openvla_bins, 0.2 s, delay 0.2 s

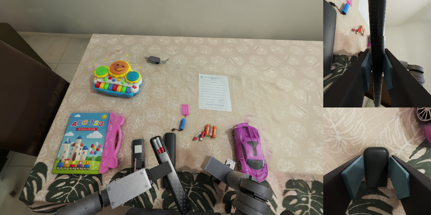R 213 243 541, 12 32 94, 83 49 -27, 37. L 8 170 405, 87 -25 43, 27 -47 -84, 16. Camera 608, 0 -48 -88

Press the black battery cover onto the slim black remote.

127 124 121 128 128 128 0 128 128 128 128 128 128 0
